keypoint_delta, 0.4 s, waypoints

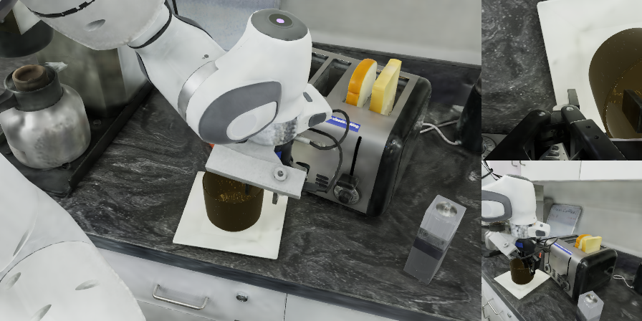R 39 612 589, -2 99 15, -94 -7 34, 45. Camera 700, 0 68 74, 100 0 0

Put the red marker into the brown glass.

R495442494503498509509503498
